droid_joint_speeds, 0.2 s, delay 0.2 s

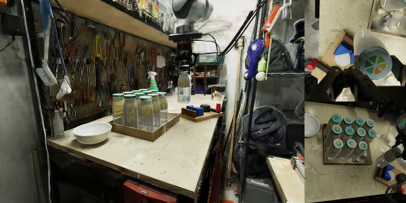R joints -3 9 -28 -98 6 106 50, 536 -281 255, -1 3 -100, 99 13 -1, 52. Camera 311 492 262, 46 -87 -19, -88 -47 -1

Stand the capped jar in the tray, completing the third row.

[0.03, 0.07, 0.09, 0.04, 0.00, 0.03, -0.29, 0.86]
